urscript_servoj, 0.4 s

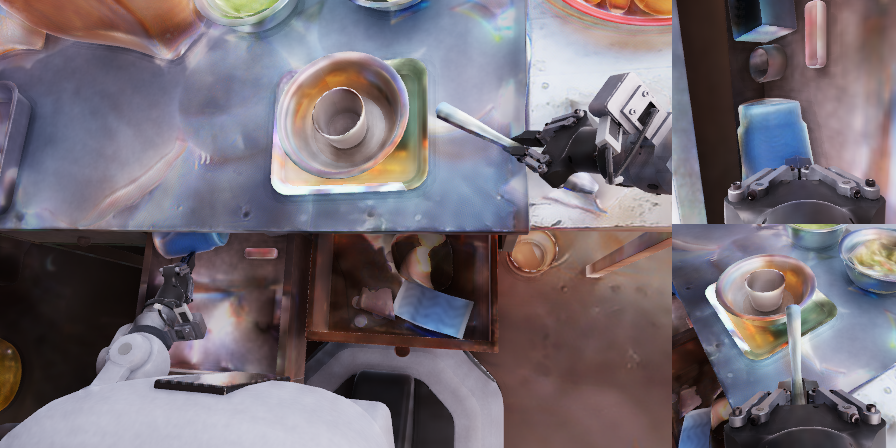R joints -7 2 -41 112 55 -25 -39, 419 -247 367, 35 57 -74, 85 -53 0, 13. L joints 105 -59 -28 -106 62 19 11, 308 367 100, 72 14 -68, -68 0 -73, 0. Camera 152 -203 1059, 22 26 -94, 6 -97 -25
servoj([-0.1268, 0.0386, -0.7176, 1.9585, 0.9625, -0.4356, -0.6808]) # right
rq_move(217) # right
servoj([1.8259, -1.0298, -0.4854, -1.8536, 1.0868, 0.3382, 0.1875]) # left
rq_move(255) # left

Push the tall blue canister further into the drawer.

rq_move(255) # right
servoj([1.7852, -1.0257, -0.4756, -1.8398, 1.0904, 0.3405, 0.2137]) # left
